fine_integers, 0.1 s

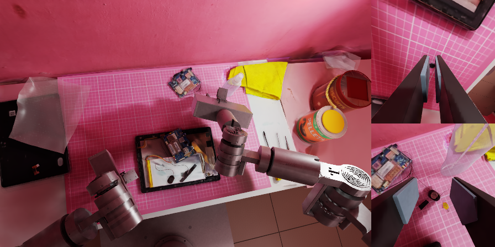R 535 -180 41, 54 -20 -82, -36 -93 0, 44. L 333 142 28, 0 0 -100, -94 -33 0, 7. Camera 317 78 743, 21 -21 -95, -18 -97 17
53537,-18022,4137,28476,-5309,9051,4383,33256,14169,2808,-25644,18133,6,669

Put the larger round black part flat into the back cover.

53535,-18029,4137,28473,-5308,9050,4382,33247,14744,3834,-25657,17971,2,431
